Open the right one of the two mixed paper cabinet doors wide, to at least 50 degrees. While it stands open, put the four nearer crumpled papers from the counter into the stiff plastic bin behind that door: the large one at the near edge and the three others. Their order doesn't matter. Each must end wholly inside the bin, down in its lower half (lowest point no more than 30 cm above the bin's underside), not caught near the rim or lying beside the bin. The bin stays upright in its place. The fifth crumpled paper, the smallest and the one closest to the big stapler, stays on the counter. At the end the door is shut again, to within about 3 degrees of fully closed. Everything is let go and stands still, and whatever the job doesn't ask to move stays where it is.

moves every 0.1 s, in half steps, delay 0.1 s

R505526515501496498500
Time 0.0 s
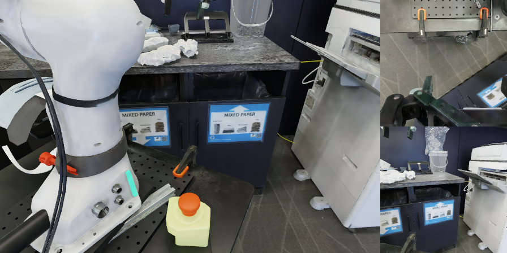C534 R496532407485597483413496549088e446442319

R507552529501494498500
R511576543503490495500
R509568537501490496500
R512570540501490496500
R515572543503488495500
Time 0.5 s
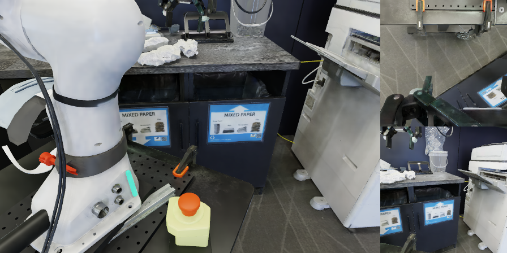C534 R497541412487598483412496547088e448440323

R517578547504486493500
R514564538503488495500
R516568537503488495500
R517570541504486493500
R519578547506486492500
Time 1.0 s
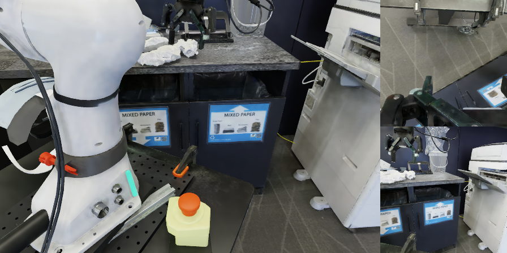C534 R498555420490598485409497541088e454439334

R515564535504488493500
R516568537505488494467
R517572541505486494467
R519580547506486494471
R514566538505488494482
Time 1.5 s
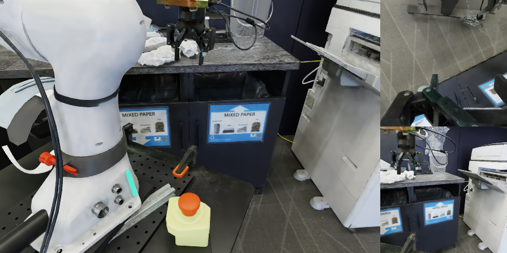C534 R500568427494599488407498536063e459439344

R514570538505488494492
R515572543506486494500
R517578549509484495500
R515564541507488496500
R515568543507488496500
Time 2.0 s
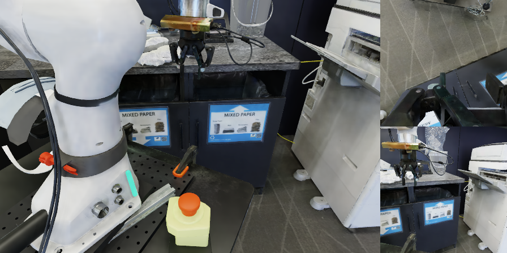C534 R501580433496600492405499531055e464441355

R517570549509486495500
R519578555509484495500
R517564547507488496500
R517568549507488496500
R516572554510486497500
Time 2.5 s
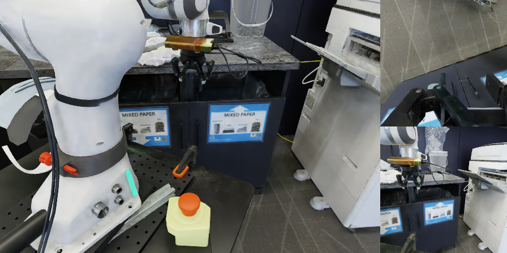C534 R503593439498600496403499526055e470445367

R518580557511486496500
R515566548510488497500
R515572550510488497500
R518574553511488496500
R518582559514486498500
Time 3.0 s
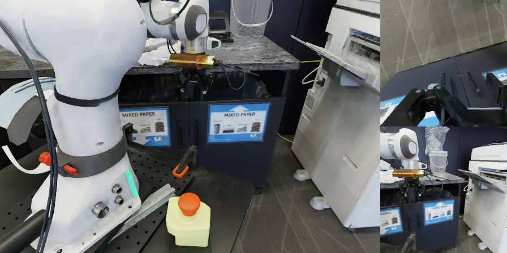C534 R504606446500600502402500520055e475452379

R517568549512488498500
R517572549512488498500
R520576552514488498500
R520582559516486499500
R517568549513490500500
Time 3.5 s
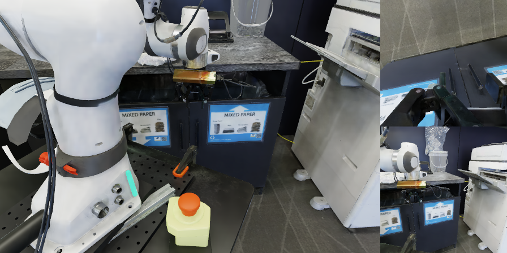C534 R506618453501600509401500514055e481461389

R517574549515488500500
R518576553516488499500
R518584559518486499500
R517568549515488500500
R518574551516488499500
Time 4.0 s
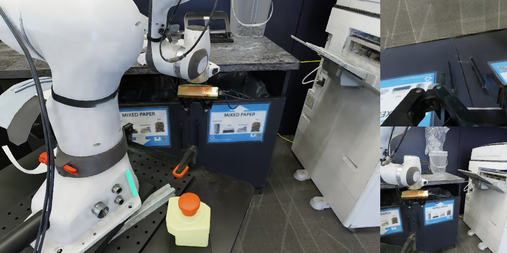C534 R507633460501598517400499507055e489475398

R517576555518488499500
R516582560520488498500
R515568550516490499500
R513572555515490500500
R512574559515490500500
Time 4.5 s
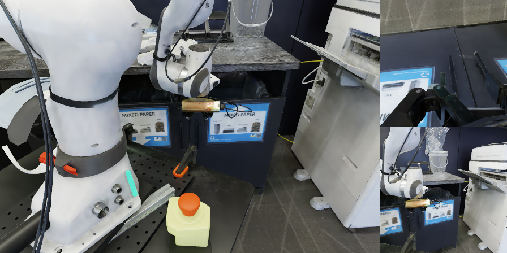C534 R509645466500597524400499503055e495488402

R512580567516490499500
R511566557515492500500
R511570557512494498500
R511568557510494499500
R509560556510496499500
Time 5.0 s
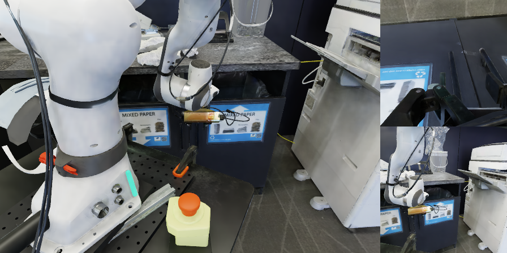C534 R509657474499596529400499499055e499502406

R508556554508496500500
R506550548506496498500
R507544544506496498500
R505536538504494499500
R504530532504494499500
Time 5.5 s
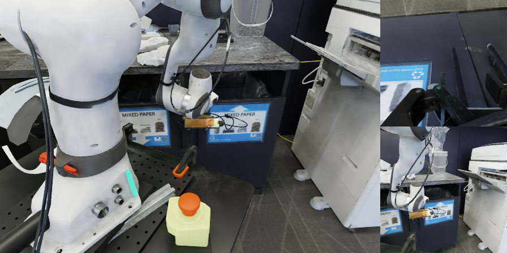C534 R509667481499595533400499499055e500513408

R504526528
R503522524
R503520524
R503520522
R502518520
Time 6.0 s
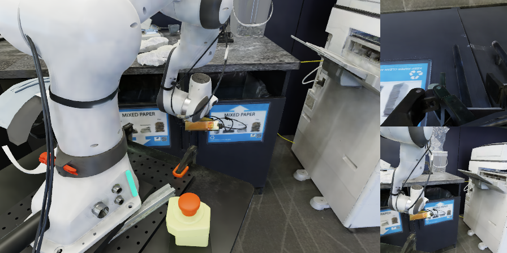C534 R510670484499594534400499499055e499519408

R501514516
R502510512
R501506510
R502504508
R502502508
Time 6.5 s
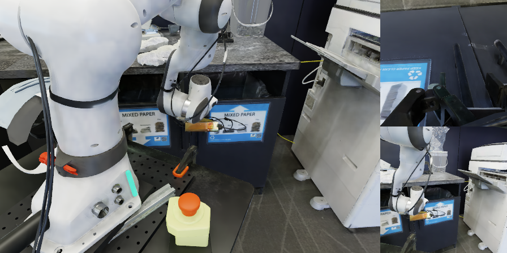C534 R510672485499594534400499499055e499521408

R502502506
R502502506
R501502504
hold
hold
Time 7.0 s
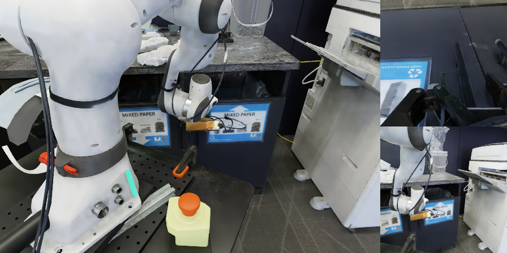C534 R510672486498594534400500496055e499521408

hold
hold
hold
hold
R500498500500502500460
R500498500500502500460
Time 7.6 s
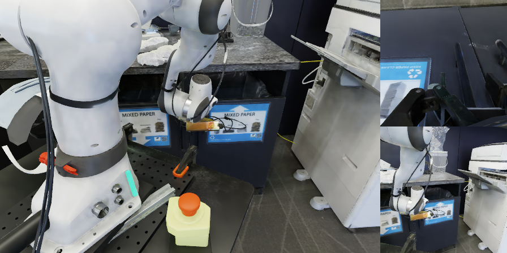C534 R510672486498594534400500496051e499521408

R500498500500502500460
R500498500500502500460
R500498500500502500470
R500498500500502500480
R498500499500500500487
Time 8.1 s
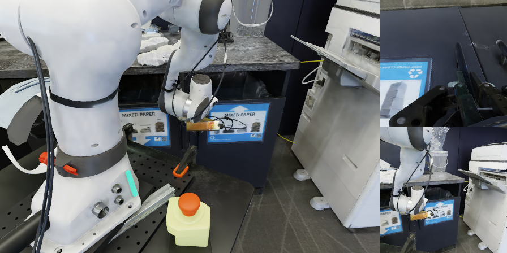C534 R510672486498594534400500496013e499521408

R498500499500500500487
R498500499500500500487
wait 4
R501500491
R505500482500496500490
R507500462500492500490
R511498442500486500490
R518498417500480500490
R525498396500476500490
R523498411499482498490
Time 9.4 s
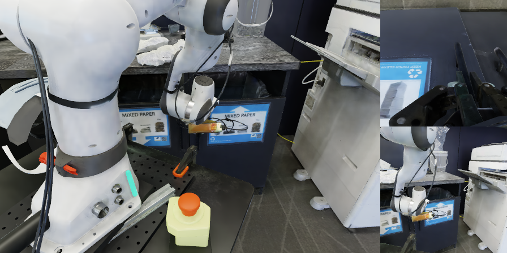C534 R511672479495594533401499489013e504520405

R528498406499480498490
R531498405499480498490
R525498423499484498490
R530498415499484498490
R535498410499482498490
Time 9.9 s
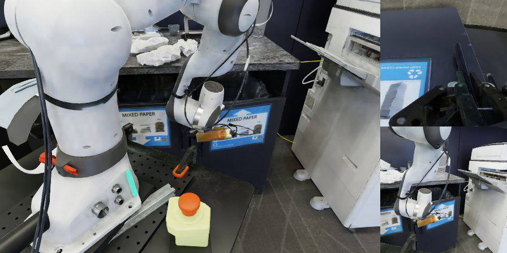C534 R515672466491594532403499477013e514518396

R530498428501486498490
R536498420501484498490
R541498414501482498490
R533498431499486498490
R542498424500484500490
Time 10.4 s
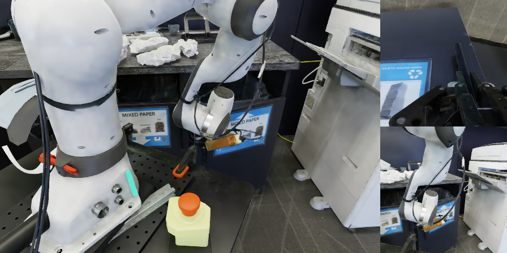C534 R520672454488594532406499467013e522517387

R546498419500480500490
R537498436498484501490
R543498430500484500490
R549498428499482498490
R538498446499486498490
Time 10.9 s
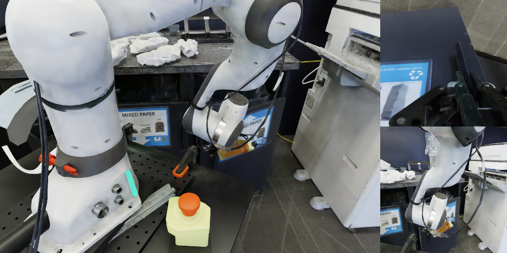C534 R526672443485594530409499458013e529517376

R544498440500484500490
R550496437500480500490
R539496450500484500490
R546496446500484500490
R550496445502482499490
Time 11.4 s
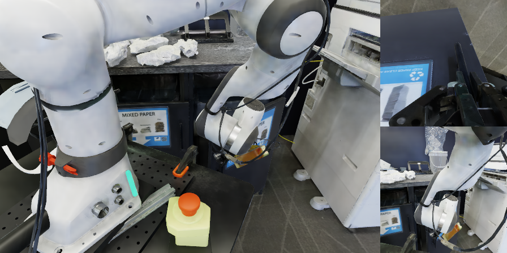C534 R535672431482594528415499448013e534517361

R534496462502484501490
R543496457502482501490
R550496451502480501490
R537496464502484501490
R546496461502482501490
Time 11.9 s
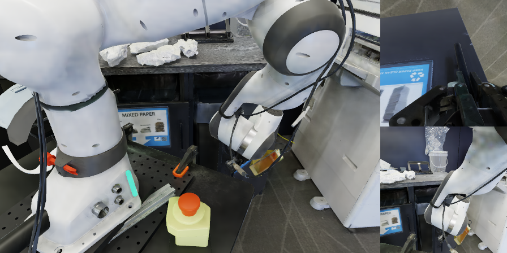C534 R545673422479594526421499439013e537518349

R552496457502480501490
R538496467502484501490
R548496464502482499490
R555496460502480499490
R541496471501484502490
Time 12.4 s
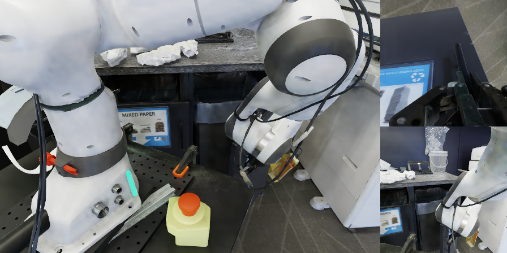C534 R553673415477594524427499432013e537520340

R550496466501482502490
R558496463501480502490
R546496471501484502490
R542496474502484501490
R539496478502486501490
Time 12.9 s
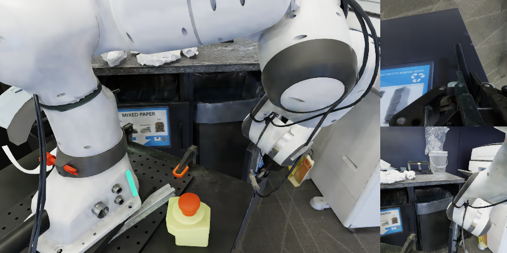C534 R565673408475595521435500424013e537523334

R530496482501488504490
R525496486501490504490
R514496491501494504490
R505496496501496504490
R498496499501498504537
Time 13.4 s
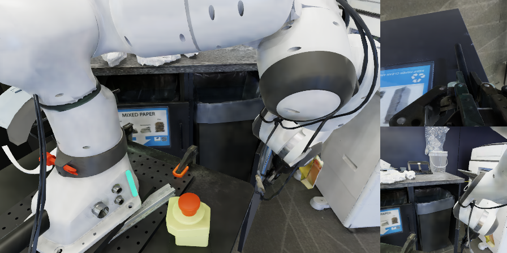C534 R570673405475595519439500420013e537524332

R496496501501498504537
R494496502501498504536
R494498502503498503526
R494498502503498503516
R494500502501500502506
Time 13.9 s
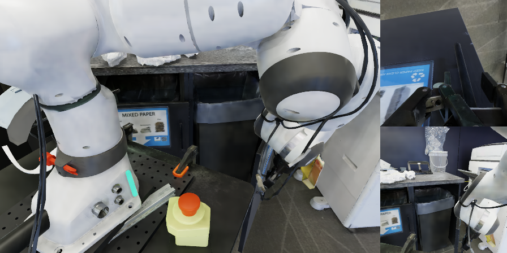C534 R570672405473594520440500420051e537525332

R496500501
R497500503
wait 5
R527468485
R557436468
R565392461500504500500
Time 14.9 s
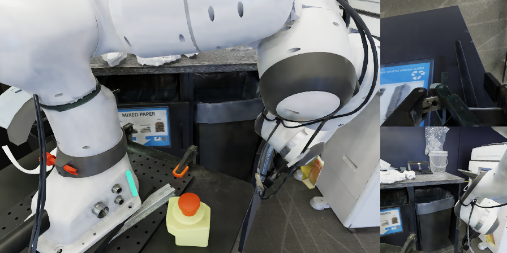C534 R571671406473594520440499420051e537523331

R563360460501508502500
R541340464501512502537
R518332471501512502537
R503332474499514502534
R494332473497516503524
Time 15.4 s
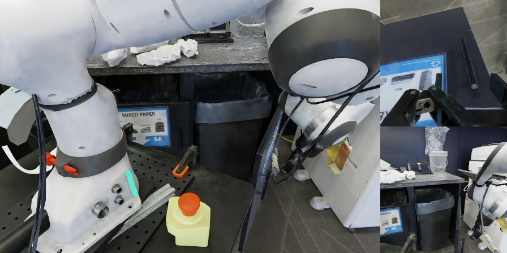C534 R583644403473593526434502425073e535508324

R493334471497518503514
R494334468495518504505
R493382469494514502500
R489430472492510500500
R487472477494506500500
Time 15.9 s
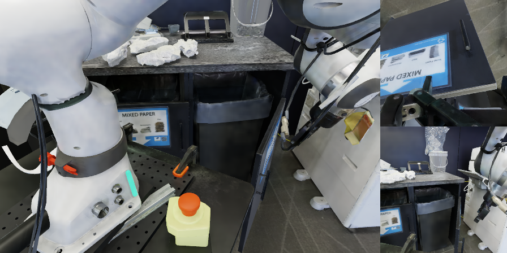C534 R584618401474592529428501430088e529491318

R487494485494506502500
R494498487496506501500
R500498487496506499500
R504496486
R505496488
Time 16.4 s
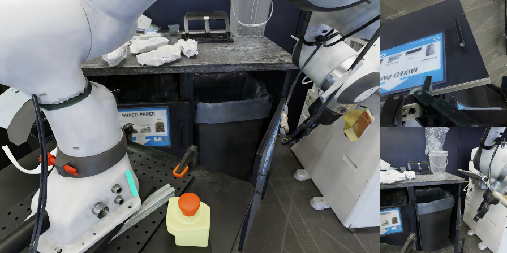C534 R582618400473592528427500432088e528488318

R504496493
R503498495
hold
hold
R502504501
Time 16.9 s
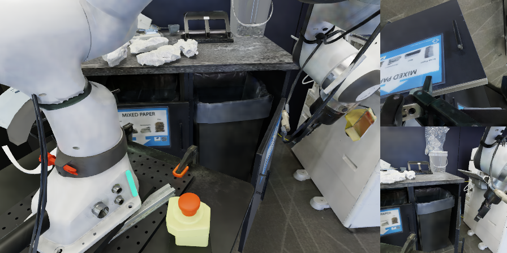C534 R582617399474593527426499432088e527487318

R503504503
R503504503
R503502503
R503502503
R503502503
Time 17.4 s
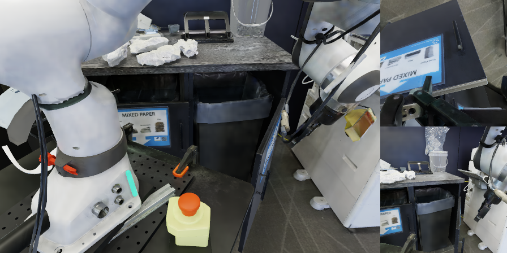C534 R582618399474593527426499432088e527486318

hold
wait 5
R501500504e501502502
R492498515e502496512
R480496531496500501500e501486529
R463492549490500503500e499472552
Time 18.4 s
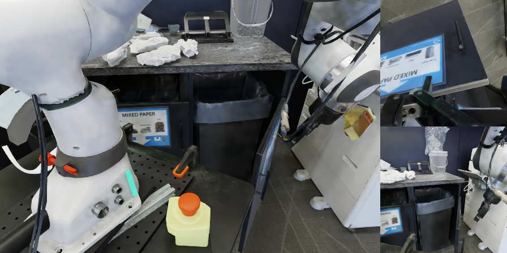C534 R582618400474593527427500432088e527486321

R445486567486502502500e494456577
R431478582484504501500e484438597
R417468590480506498500e472424613
R405458592478508496500e456412622
R397450592477510492500e437404628
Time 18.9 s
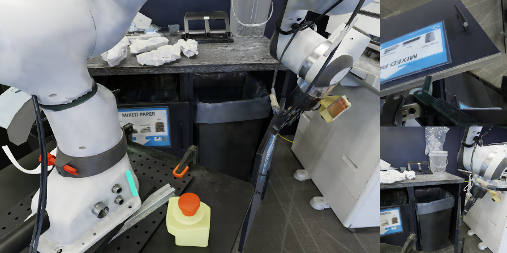C534 R571616417475595519426494433088e525479336

R390442590478512490500e419398630
R383432590479516486500e398394625
R379422590482518482500e377394617
R373412589488522481500e360394602
R366402587494524479500e344396584
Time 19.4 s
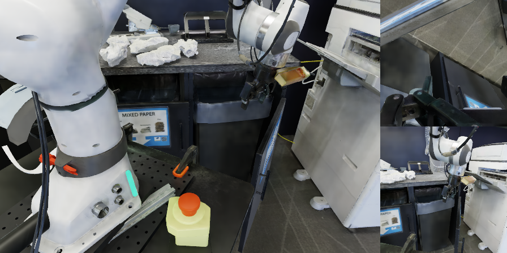C534 R552607438483598511421493439088e513466356

R360392583499526477500e332402558
R355384578506528479500e325408531
R348378572513530481500e325414503
R342372563519532486500e329424475
R336370552524532490500e340434449
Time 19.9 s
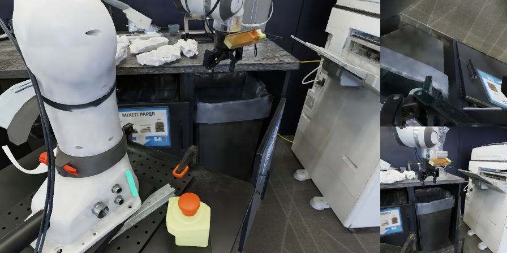C534 R523584462501598518412509454088e483449367

R333370541530532495500e356442425
R333374528532532503500e375452407
R333380516534530508500e398462393
R342388503534528515500e419472387
R351396491531524520500e439480385
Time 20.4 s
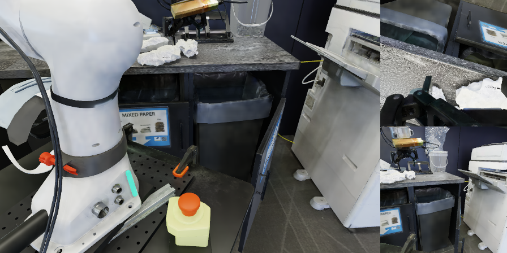C534 R492557474506592539405518474088e460440354

R361408482530522522500e458488385
R373420476527520525500e475494393
R386434470522518525500e489500403
R402450467518514524500e499502416
R421464468513510523500e504504432
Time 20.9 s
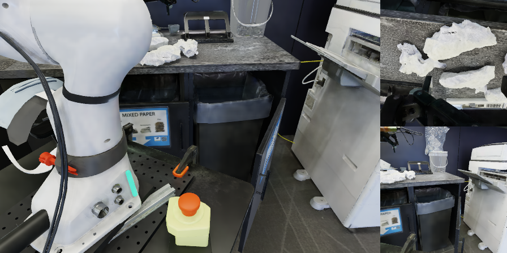C534 R467538474500582557401508488088e454439337

R441478472508508520500e508504450
R464492478504506513500e505504467
R480506483500504508500e504502484
R490514488
R495520491
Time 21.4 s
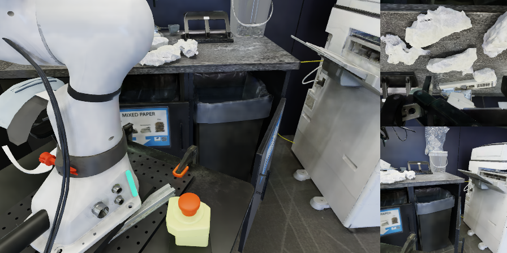C534 R460532472495579562400501491088e455439328

R498520492
R496520493
R496520493
R496518495
R497514497
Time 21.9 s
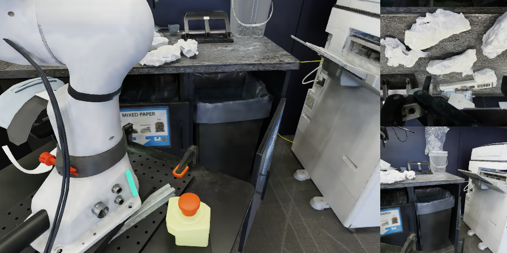C534 R460534471495579561400499492088e455439328

R498508501
R499504502
R499502502
hold
hold
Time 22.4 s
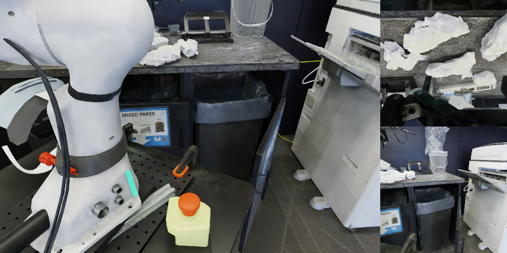C534 R459535470495580560400499492088e455439328

R501500504
R503498503
R503498503
R503498503
R503498503
R503498503
hold
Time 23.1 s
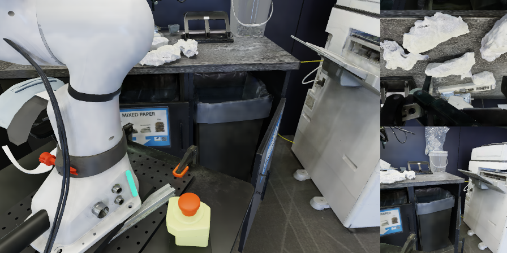C534 R459535471495580560400500492088e455439329

hold
hold
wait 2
R476516511491502505500
R453530525482502510500
R433544535475504514500
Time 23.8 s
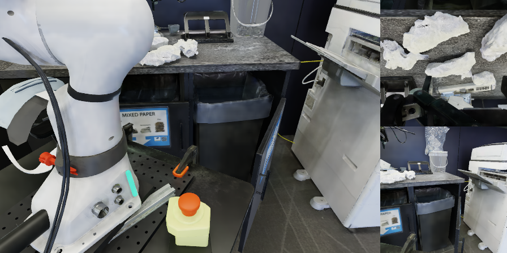C534 R457536471494581558400499491088e454439331

R445536534479506513500
R444540536478510511500
R442544535475514508500
R434546537473516506500
R448536529478512503500
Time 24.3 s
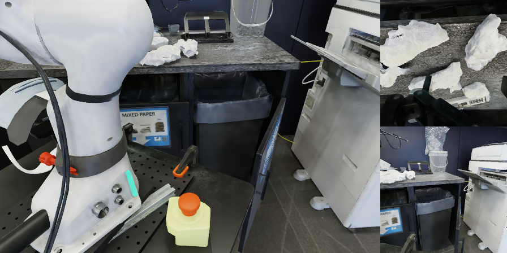C534 R445544477490588547400491495088e453439343

R448536529481516500500
R446540527482520497500
R439540527482522495500
R448534522484518496500
R456528520490518495500
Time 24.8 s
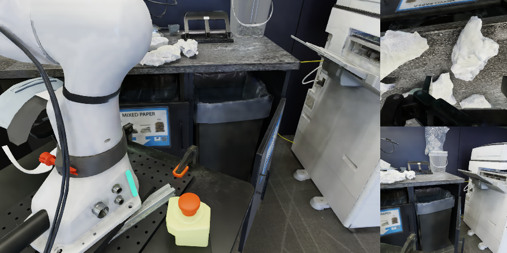C534 R434550482494592540400492503088e452440353

R465524515493518492500
R470520511497518490500
R473518506498516492500
R478514505498516492500
R484512503498514492500
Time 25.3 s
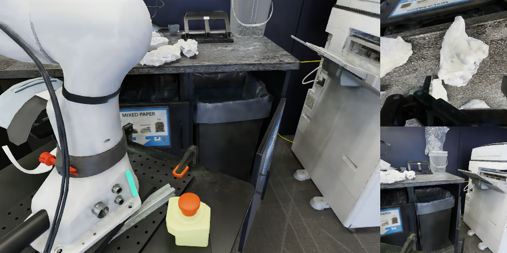C534 R426555485500593537401495512088e453441361

R487508504498512492500
R486508502500510492500
R486508502500510492500
R484508501500510492500
R489506497498508494500
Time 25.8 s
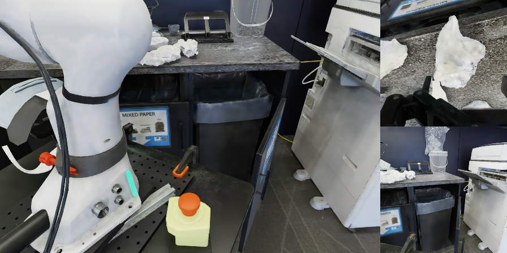C534 R423556486504593537401498516088e453442364

R493504498499506496500
R499502496499506496500
R501500496498506494500
R503500495500506494500
R501500496500504494500
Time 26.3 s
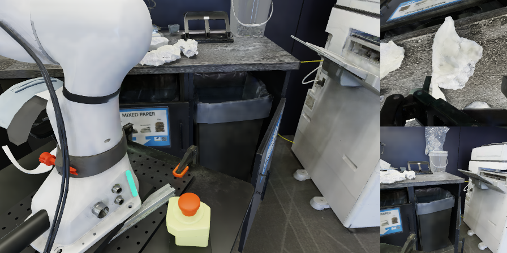C534 R422557486504593537402498518088e453443365

R501500496
R501500498
R504498499
R504498501
R504498499
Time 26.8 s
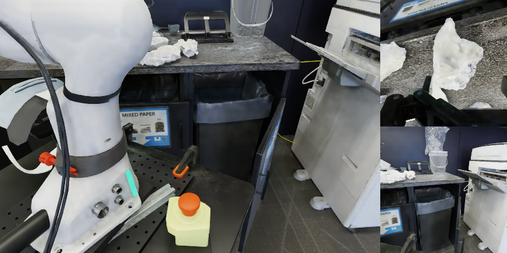C534 R422557485507593537402500519088e453443365

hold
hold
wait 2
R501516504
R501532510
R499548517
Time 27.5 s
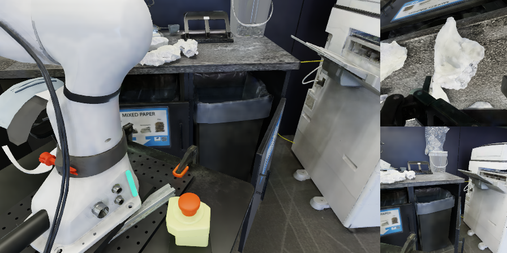C534 R423557486508593537402501519088e453443365

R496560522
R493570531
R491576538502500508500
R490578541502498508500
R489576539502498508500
